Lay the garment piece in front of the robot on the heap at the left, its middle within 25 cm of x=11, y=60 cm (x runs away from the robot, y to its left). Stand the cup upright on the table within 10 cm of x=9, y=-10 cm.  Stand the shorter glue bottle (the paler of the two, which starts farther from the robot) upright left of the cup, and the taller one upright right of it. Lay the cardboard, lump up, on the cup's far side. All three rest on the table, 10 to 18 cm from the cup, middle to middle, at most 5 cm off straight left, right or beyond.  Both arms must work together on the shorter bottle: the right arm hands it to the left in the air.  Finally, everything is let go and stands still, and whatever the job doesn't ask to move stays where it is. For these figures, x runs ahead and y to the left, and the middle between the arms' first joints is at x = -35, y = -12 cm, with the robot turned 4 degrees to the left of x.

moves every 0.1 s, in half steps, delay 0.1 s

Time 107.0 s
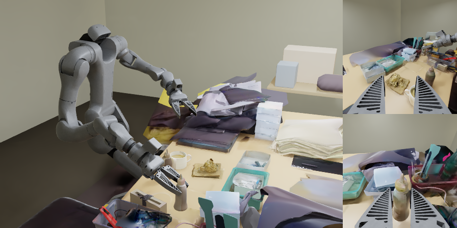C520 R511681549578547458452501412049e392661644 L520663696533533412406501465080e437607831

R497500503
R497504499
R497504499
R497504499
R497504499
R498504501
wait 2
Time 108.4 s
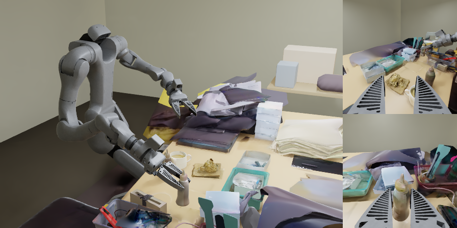C520 R519680563582548468464501407049e393661646 L520663696533533412406501465080e437607831

R614454735501440496500e528500511
R597448765501434497500e529500511
R568444773499434498500e529500511
R535444764497436499500e526498512
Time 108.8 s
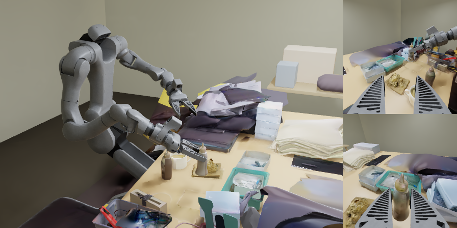C520 R538672617588547509509502400049e397661649 L520663696533533412406501465080e437607831

R507450740497440499500e522498509
R488456700497450499500e517498506
R479466648497462499500e513500506
R485476586499478498500e507500502
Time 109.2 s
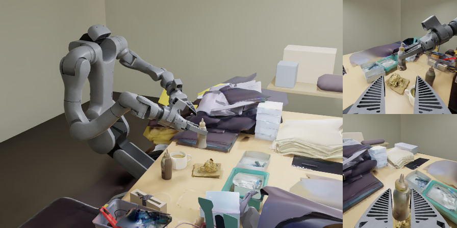C520 R537665660579548539544501410049e401661651 L520663696533533412406501465080e437607831

R495488532499492498500e504500499
R499494509
R499496504
R499498504
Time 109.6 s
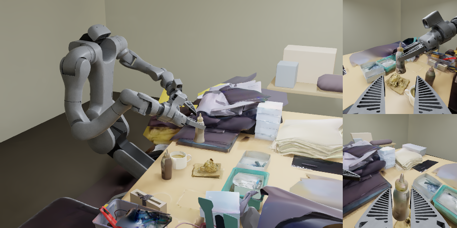C520 R536664664578547542547501412049e401661651 L520663696533533412406501465080e437607831

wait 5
L508508480
L515516460
L527514445
L533514439
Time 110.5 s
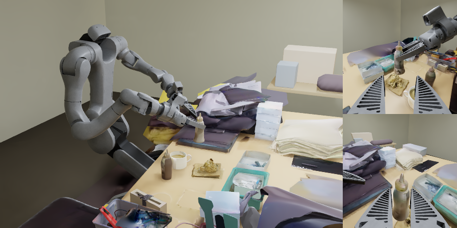C520 R536664664578547542547501412049e401661651 L520667689532533411406499465080e444610828

L537510438
L541506438
L543506437
L544504439
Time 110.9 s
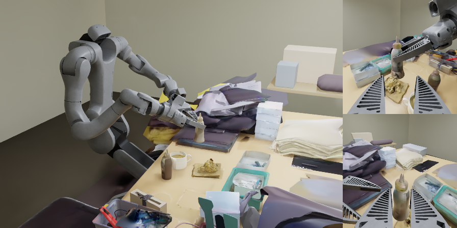C520 R536664664578547542547501412049e401661651 L524672677532534411406499466080e454616823

L535496462
L529496468
L521510465
L522506466
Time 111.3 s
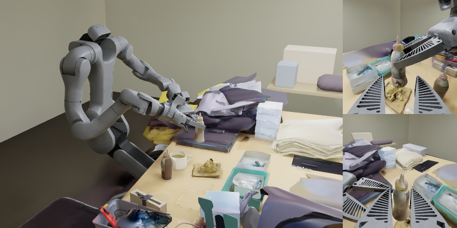C520 R536664664578547542547501412049e401661651 L528674669532533411406500466080e460623817

L521502475
L516504479
L513506483
L512504485
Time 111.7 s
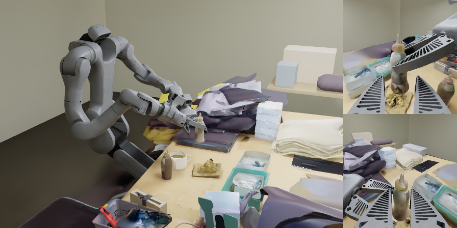C520 R536664664578547542547501412049e401661651 L531675663533533411406501466080e463628813

L510504488
L509504490
L508506493
L506506494
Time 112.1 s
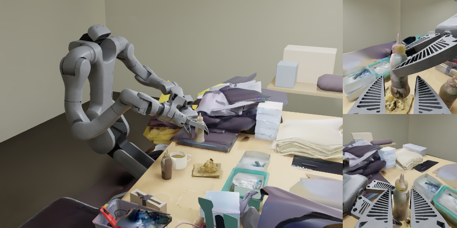C520 R536664664578547542547501412049e401661651 L532675661533532411406501466080e464630810

L505506492
L506504494
L506504498500500500494
L504504501500500500494
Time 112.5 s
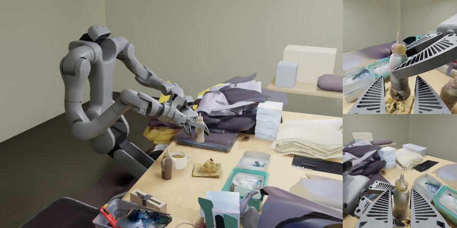C520 R536664664578547542547501412049e401661651 L533676660533533411406501465079e465631809

L500502500500500500488
L499498498500500500488
L499498498500500500488
L499498498500500500488
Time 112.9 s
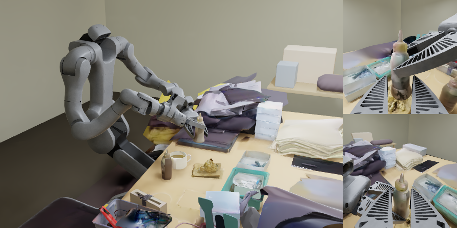C520 R536664664578547542547501412049e401661651 L533676660533533411406500465060e465631809

L500500500500500500488
L503502501500500500488
L503502501500500500488
L503502501500500500488
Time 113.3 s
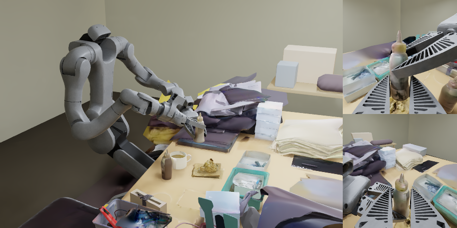C520 R536663664578547542547501412049e401661651 L533676659532532411406500466051e465631809

L503500501500500500488
L503500501500500500494
L503502501500500500494
L503500501500500500494
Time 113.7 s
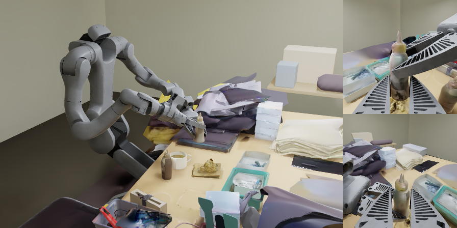C520 R536663664578547542547501412049e401661651 L533676659532532411406500466050e465631809

L503500501500498500504
hold
hold
hold
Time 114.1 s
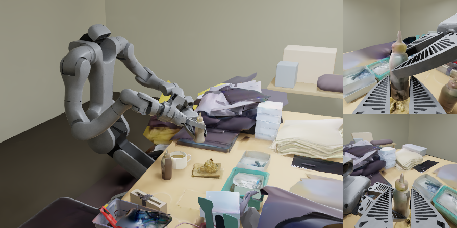C520 R536663664578547542547501412049e401661651 L533676659532532411406500466050e465631809

hold
R500500500500500500535
R500500500500500500535
R500500500500500500521
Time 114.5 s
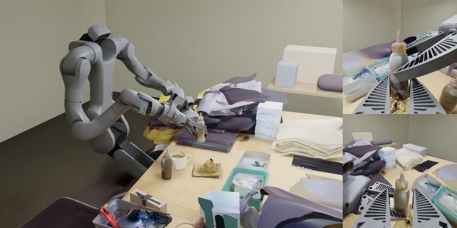C520 R536663664578547542547501412071e401661651 L534676659533532411406500465050e465631809

hold
hold
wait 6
R491500493e494500496
R469498473506502498500e469502490
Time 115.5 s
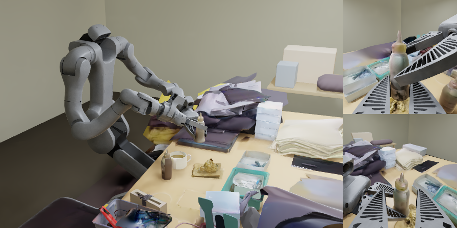C520 R536663664578547542547500412083e398661650 L533676659533532411406500465050e465631809

R439496450509502497500e435502485
R413494436509504495500e407500483
R393486441506502494500e388492479
R387480447502500493500e384484479
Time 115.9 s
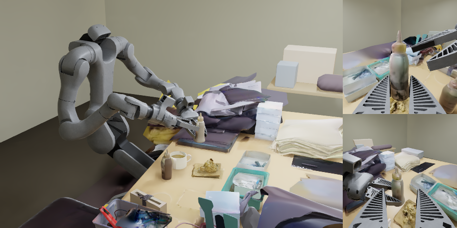C520 R520658652581540543546504411083e385661647 L533676659533532411406500465050e465631809

R395476464498498494500e393478480
R415476482497496497500e413476483
R445486495e445482488
R476498498e473492497
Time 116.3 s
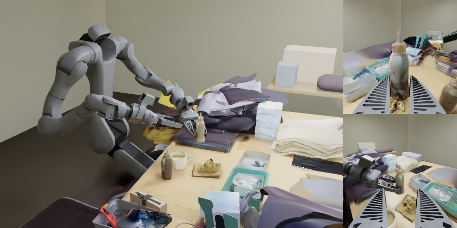C520 R504653647581537544547501412083e369658644 L533676659533532411406500465050e465631809

R493502498
hold
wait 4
L497508514500494500500
L493518526500488500500
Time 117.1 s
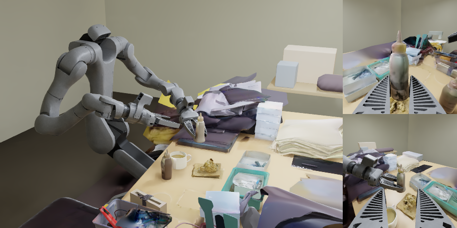C520 R503653647581538544548501412083e367657643 L533676660534532412407500464050e463631810

L486530543500478500500
L485536557500470500500
L477544559501470502500
L477544559501470502500
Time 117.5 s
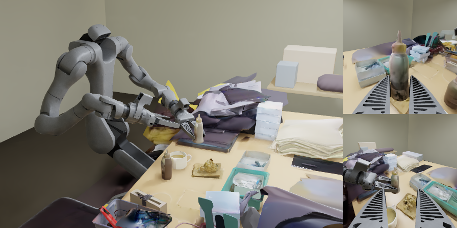C520 R503653647581538544547501412083e367657643 L532682669548533419414501449050e454632813

L477542559498468501500
L478540561498468501500
L475542560499468503500
L479540559499468503500
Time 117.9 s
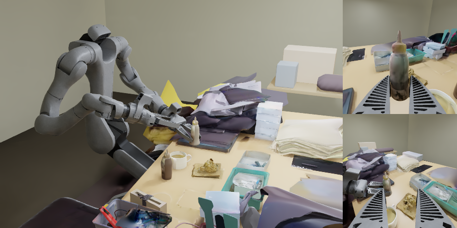C520 R503653647581538544547501412083e367657643 L529691683567533434430502429050e439636815

L478540557498468501500
L480542561498468501500
L484552549499476503500
L489562534499484503500
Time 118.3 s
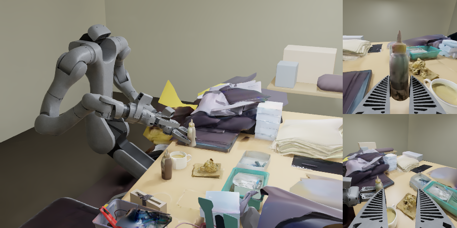C520 R503653647581538544547501412083e367657643 L526698693579532447444501417050e429639813

L495564517500490500500
L500560506
L504536501
L503518497
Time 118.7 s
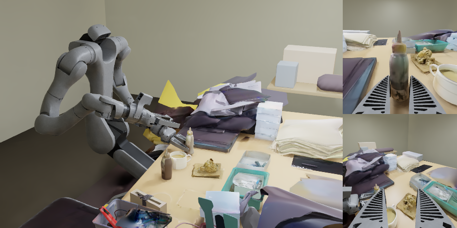C520 R503653647581538544547501412083e367657643 L525711697581533453449501414050e425643809

L501506496497502499534
L501500497497502499534
L502498499500500500521
hold
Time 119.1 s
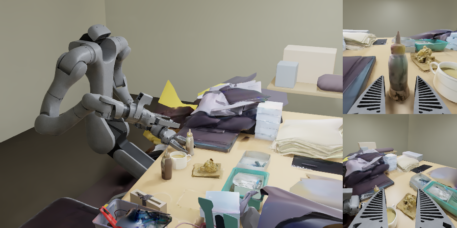C520 R503653647581538544547501412083e367657643 L525712696581533452449500414082e426644808

hold
hold
hold
L483490511499502498500
L463478522499506498500
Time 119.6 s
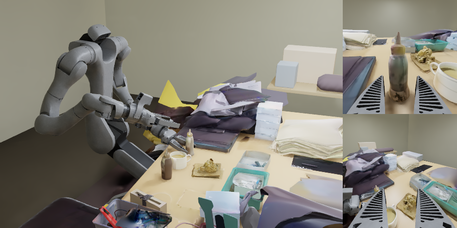C520 R503653647581538544547501412083e367657643 L525711697581532452449500414082e425642810

L446464528499508498500
L436456530497510499500
L436432528497512497500
L437410527497514497500
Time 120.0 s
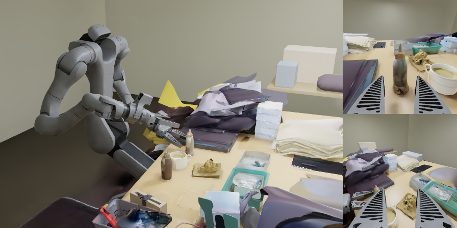C520 R503653647581538544547501412083e367657643 L515700704579529447444501417082e423632819

L443406519497514499500
L447414513498514501500
L464454507498508501500
L477492500
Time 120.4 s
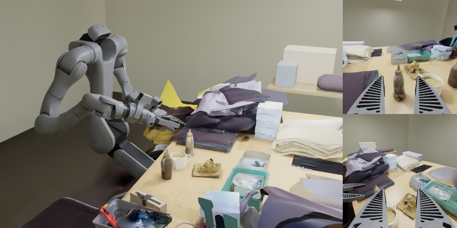C520 R503653647581538544547501412083e367657643 L508684707575527440438501422082e423618828

L491502499
L495500498
L496500499
hold
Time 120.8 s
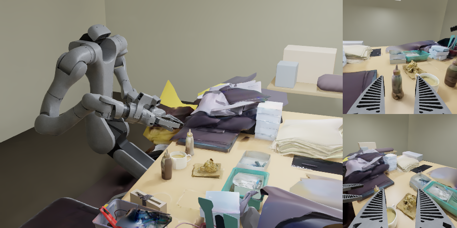C520 R503653647581538544547501412083e367657643 L507684707575527440438500422082e423616828

hold
hold
hold
hold
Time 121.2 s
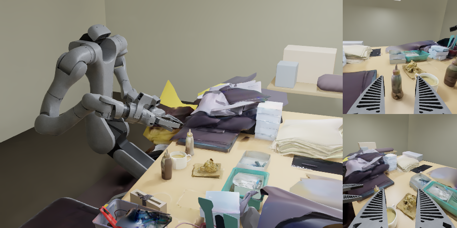C520 R503653647581538544547501412083e367657643 L507684707575527440438500422082e423616828

hold
hold
hold
hold
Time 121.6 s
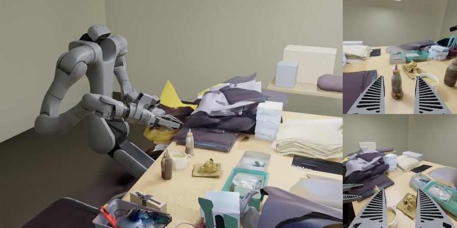C520 R503653647581538544547501412083e367657643 L507684707575527440438500422082e423616828

hold
hold
hold
hold
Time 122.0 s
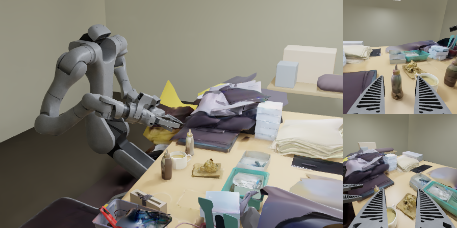C520 R503653647581538544547501412083e367657643 L507684707575527440438500422082e423616828

done
